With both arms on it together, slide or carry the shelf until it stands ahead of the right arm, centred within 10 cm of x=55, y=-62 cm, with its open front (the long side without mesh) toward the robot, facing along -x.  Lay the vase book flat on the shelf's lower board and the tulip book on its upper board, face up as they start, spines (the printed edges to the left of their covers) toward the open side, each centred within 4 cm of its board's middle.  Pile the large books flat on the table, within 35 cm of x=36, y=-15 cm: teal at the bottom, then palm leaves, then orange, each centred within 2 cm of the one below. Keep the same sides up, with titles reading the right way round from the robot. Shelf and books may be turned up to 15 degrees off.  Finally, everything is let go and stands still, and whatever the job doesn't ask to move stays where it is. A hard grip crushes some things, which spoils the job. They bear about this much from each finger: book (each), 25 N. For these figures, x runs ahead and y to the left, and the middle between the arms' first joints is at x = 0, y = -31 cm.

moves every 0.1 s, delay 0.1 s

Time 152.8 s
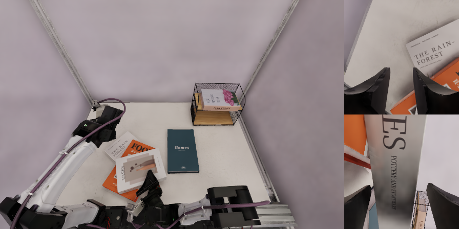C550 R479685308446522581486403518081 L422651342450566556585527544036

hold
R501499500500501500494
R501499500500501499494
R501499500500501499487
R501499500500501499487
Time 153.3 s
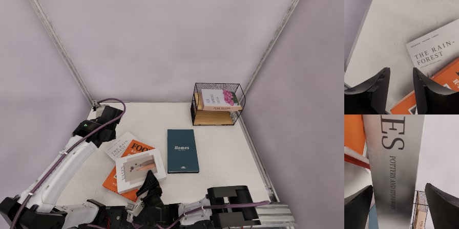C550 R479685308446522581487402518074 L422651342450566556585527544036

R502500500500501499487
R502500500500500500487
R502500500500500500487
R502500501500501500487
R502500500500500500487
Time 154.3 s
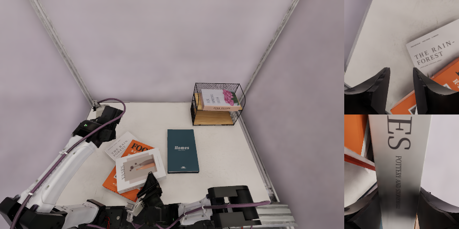C550 R479684308446522581487402518042 L422651342450566556585527544036

R500502500500500500494
R501502500500500500504
R500502500
R500502500
R500502500
hold
R500499500502500501500
R501496500505500502500
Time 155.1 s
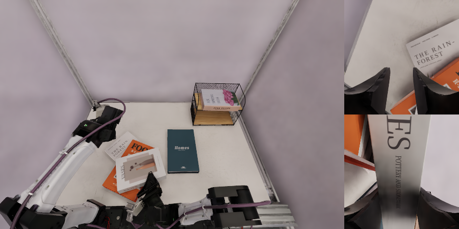C550 R479684308446521581488402517042 L422651342450566556585527544036

R501492500507500503500
R502491500510500503500
R502490501511501504504
R502487501512501505500
R502485500511501506500
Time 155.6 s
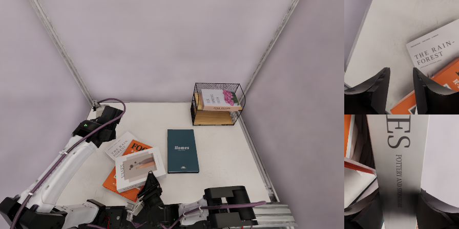C550 R479681309445512583492401509039 L422651342450566556585527544036

R502484500510501507500
R502488499507501505500
R502492499505500503500
R502496499503500501500
R502499498
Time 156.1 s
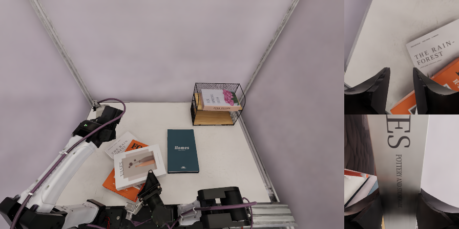C550 R479677309445502584498400502039 L422651342450566556585527544036

R501501498
R501502498
R500502498
R500503498
R499502499
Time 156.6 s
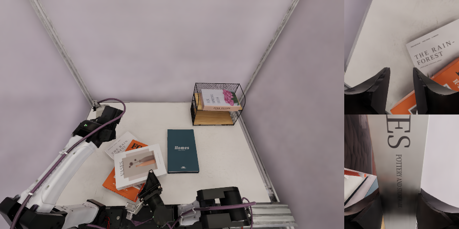C550 R479677309445502584498400500039 L422651342450566556585527544036

hold
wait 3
R504497502499502500500
R508494504497504500500
R521488509496506500500
R533481514495507501500
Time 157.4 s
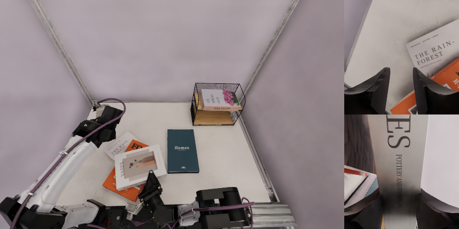C550 R480678309446503584495400501039 L422651342450566556585527544036

R535478516495507502500
R538478519495507503500
R539483520495507501500
R537490518496506499500
R538489518496505499500
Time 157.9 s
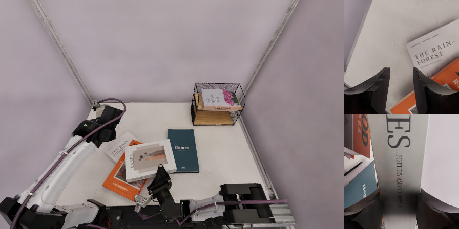C550 R494670315453506588497400505039 L422651342450566556585527544036

R538489518496504500500
R535491516496503499500
R536490517496502500500
R535491517496501499500
R532495515496501498500
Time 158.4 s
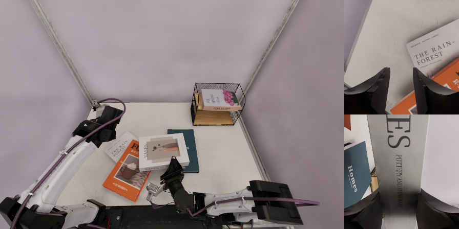C550 R508664322458508591499400508039 L422651342450566556585527544036

R534495516496501498500
R534496516496500498500
R532499515496500498500
R535498516496500498500
R533499515495499498500
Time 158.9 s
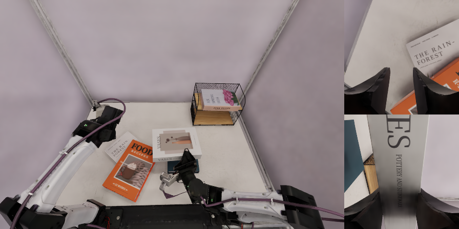C550 R522659329464509593500400510039 L422651342450566556585527544036

R530501514495499497500
R533501515495499497500
R532503515495498497500
R529506514495497496500
R530505514495498496500
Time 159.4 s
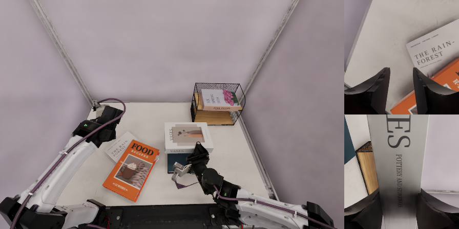C550 R538657337469511594502401512039 L422651342450566556585527544036

R528505514495497496500
R525506513495496496500
R528504515496496497500
R527503515496495498500
R522503514497495499500
